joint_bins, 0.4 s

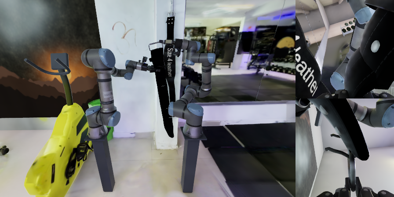R joints 57 -6 -114 -46 40 172, 251 -144 1348, -11 98 15, -99 -12 5, 12. L joints -107 -93 -111 -20 19 -303, 376 -136 1105, -5 -97 -22, -96 11 -27, 12. Camera -843 -76 1275, 93 5 -35, 4 -100 -4

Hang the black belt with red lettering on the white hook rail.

121 102 158 140 128 136 0 124 137 162 52 128 139 1
